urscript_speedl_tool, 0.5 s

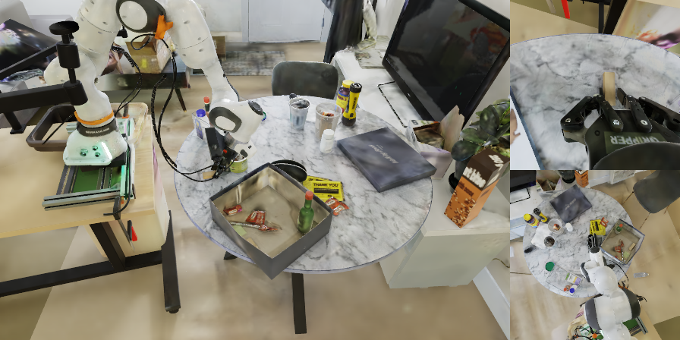R -165 888 941, -49 87 0, -24 -14 96, 38. Camera 907, 0 68 73, 100 1 0

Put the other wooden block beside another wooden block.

speedl(in_tool([0.001, 0.001, 0.000, 0.00, 0.00, 0.00]), a=5)
rq_move(146)
